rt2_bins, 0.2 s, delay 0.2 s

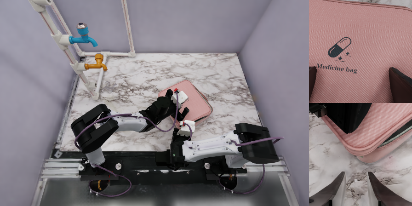R 143 -84 100, 90 -14 -40, -16 -99 -2, 27. L 280 -101 129, 56 -79 -25, -82 -57 -1, 89. Camera -110 44 852, 49 -1 -87, -1 -100 0

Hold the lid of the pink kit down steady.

0 128 128 128 128 128 128 179 128 128 128 128 128 128 1
